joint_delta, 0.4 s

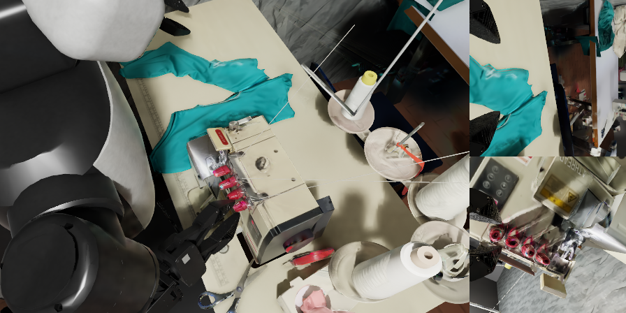R joints 72 -35 21 -140 121 29 -9, 210 -128 184, 93 34 -14, -4 48 88, 31. L joints 12 14 44 -131 -17 56 -80, 380 434 177, 75 -33 -57, -38 -93 4, 92. Camera 89 -356 834, 24 45 -86, 88 -48 0

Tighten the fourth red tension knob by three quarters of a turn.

R531525481450699449666501
